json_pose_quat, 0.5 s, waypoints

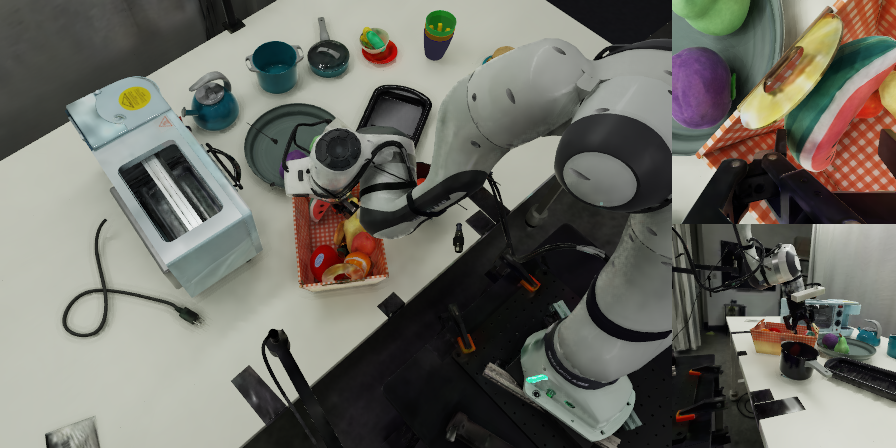R 553 129 78, 27 -13 -95, -95 -17 -25, 69. Camera 113 469 1059, 35 -29 -89, -65 -76 -1
{"arm": {"position": [0.553, 0.129, 0.078], "rotation": [0.040, -0.749, 0.645, -0.145], "gripper": 0.069}}

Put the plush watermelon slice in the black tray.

{"arm": {"position": [0.564, 0.137, 0.056], "rotation": [0.053, -0.749, 0.645, -0.138]}}
